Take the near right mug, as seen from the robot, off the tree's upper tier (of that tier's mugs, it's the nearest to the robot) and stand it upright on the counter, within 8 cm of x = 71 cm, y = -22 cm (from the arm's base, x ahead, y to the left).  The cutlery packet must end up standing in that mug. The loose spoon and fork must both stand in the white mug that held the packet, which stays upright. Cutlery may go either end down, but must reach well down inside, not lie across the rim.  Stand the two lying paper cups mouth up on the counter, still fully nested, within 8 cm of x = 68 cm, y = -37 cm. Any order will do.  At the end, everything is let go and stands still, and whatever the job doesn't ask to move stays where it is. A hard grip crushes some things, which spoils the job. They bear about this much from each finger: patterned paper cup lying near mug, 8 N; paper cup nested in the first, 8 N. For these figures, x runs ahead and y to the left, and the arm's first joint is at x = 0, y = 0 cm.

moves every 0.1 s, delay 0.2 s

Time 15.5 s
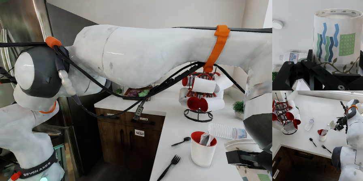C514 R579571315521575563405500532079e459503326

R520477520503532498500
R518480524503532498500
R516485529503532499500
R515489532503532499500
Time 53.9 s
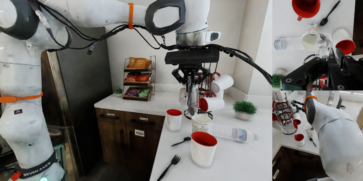C514 R554531365518595525417501555011e422468354

R488503534497509502490
R488504539497510503490
R488507542497509502490
R489510538497508502490
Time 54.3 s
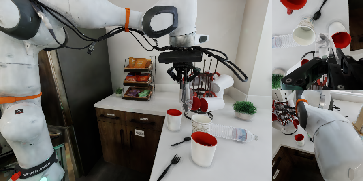C514 R552531377518595524420500560011e420468355

R490511531497507502490
R492509519497506501490
R494509513497505501490
R495509510497505501490
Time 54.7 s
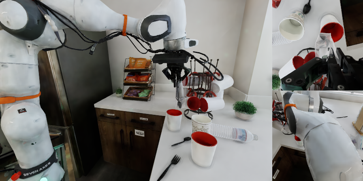C514 R550533390517596522423499564011e419467357

R495509510497505501490
R496509509497504500490
R497509508497504500490
R497509506497504500490
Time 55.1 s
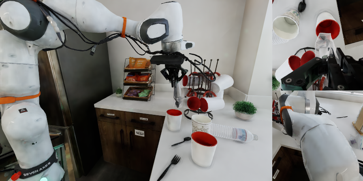C514 R549534394517596522424498565011e419468358

R497508505496504501490
R497508505496504501490
R498508504496503500490
R499508501496503500490
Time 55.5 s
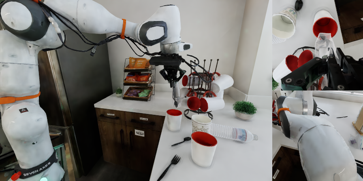C514 R548534396517596523425498566011e419468359

R500507499496503500490
R500507497496503500490
R500506496496503500490
R500506496496503500490
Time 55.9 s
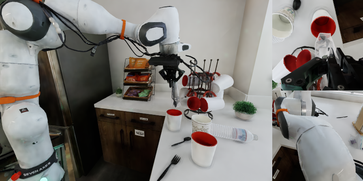C514 R548535398517596522425498566011e419468359

R500506496496503500490
R500506498497502500490
R500504498
R501502498
R501500498
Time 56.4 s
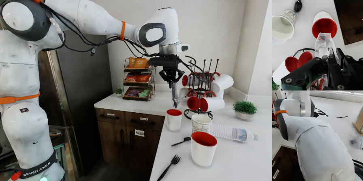C514 R548536398518596520426500568011e419468359

R501500498
hold
hold
hold
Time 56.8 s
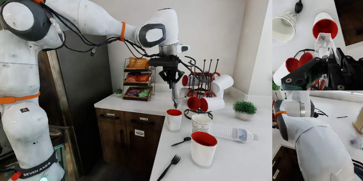C514 R548536397518597519427500568010e419468359

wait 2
R497511500
R494522500
R494536500
R494545500
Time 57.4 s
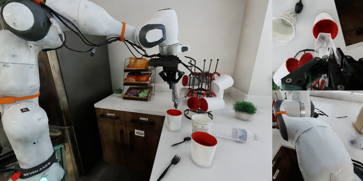C514 R548538397518597519427500568010e419468360

R495535500
R497535502
R499533504
R499531505503498500490
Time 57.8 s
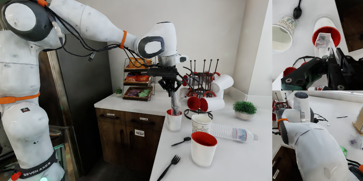C514 R547550396518597516428501570010e419468361

R500530506503498500490
R500526506503498500490
R500522506503498500490
R500518506503497500490
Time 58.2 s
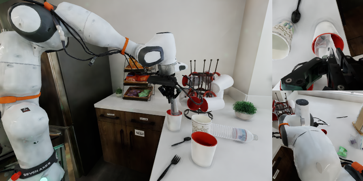C514 R547558396518597516428502570010e420469362

R500514506503497500490
R500512506503498500490
R500511506503498500490
R500510506503498500490
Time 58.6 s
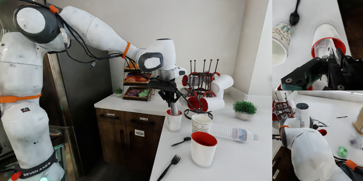C514 R547564396518597516428502570010e422470364

R500511505503498500490
R500509505503498500490
R500507505504498500490
R500504505504498500490
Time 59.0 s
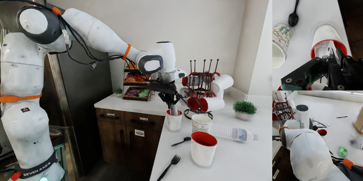C514 R547567397518597515428502570010e422470365

R500502504504498500490
R500501504503497500490
R500501504503497500533
R500501503503498500533
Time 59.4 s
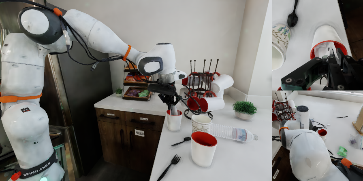C514 R547568397518597516428501569010e423471366

R500500502502499500532
R500500501501500500523
R500500500500500500514
hold
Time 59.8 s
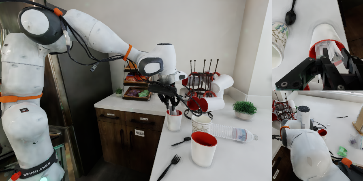C514 R547568398517597519427500568038e423471365

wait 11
R497484497
R494468494
R492456486500501499500
R490449479500502500500
